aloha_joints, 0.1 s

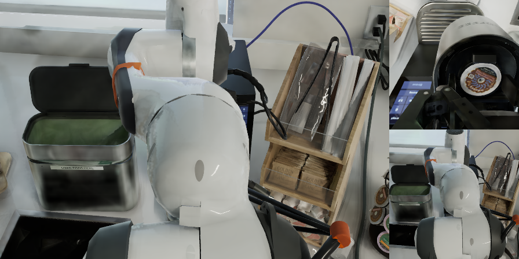R joints 2 18 4 -85 -1 115 -1, 710 59 298, 21 2 -98, -10 100 0, 59. Camera -102 -12 981, 76 6 -65, 8 -100 0
[0.033, 0.317, 0.061, -1.481, -0.025, 2.015, -0.013, 0.70]

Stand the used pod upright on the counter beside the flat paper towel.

[0.033, 0.315, 0.061, -1.482, -0.026, 2.015, -0.013, 0.69]
